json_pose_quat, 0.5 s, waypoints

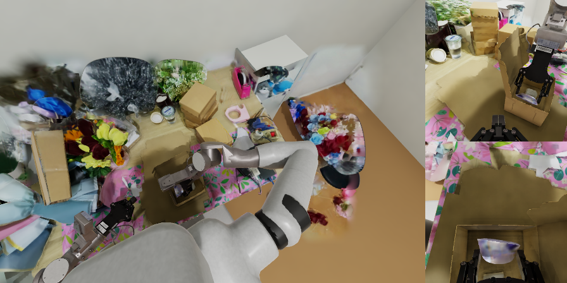R 270 -59 59, 4 54 -84, 100 -7 1, 53. L 300 102 161, 38 -87 -30, -91 -41 5, 0. Camera 73 -107 861, 36 -22 -91, -53 -85 0
{"right": {"position": [0.270, -0.059, 0.059], "rotation": [0.189, -0.700, -0.657, -0.207], "gripper": 0.053}, "left": {"position": [0.300, 0.102, 0.161], "rotation": [0.336, 0.686, -0.424, 0.486], "gripper": 0.000}}

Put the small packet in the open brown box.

{"right": {"position": [0.267, -0.057, 0.024], "rotation": [0.189, -0.705, -0.653, -0.200], "gripper": 0.067}, "left": {"rotation": [0.337, 0.686, -0.424, 0.486]}}
